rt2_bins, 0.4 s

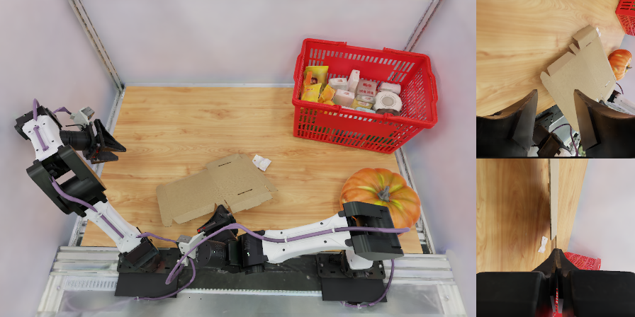R 119 89 163, 75 47 -47, 44 17 88, 1. L 299 420 180, 41 -61 -68, 18 -68 71, 50. Camera -164 17 952, 50 3 -87, 3 -100 -2

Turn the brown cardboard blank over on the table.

0 126 121 184 128 131 120 255 128 128 129 127 127 128 115
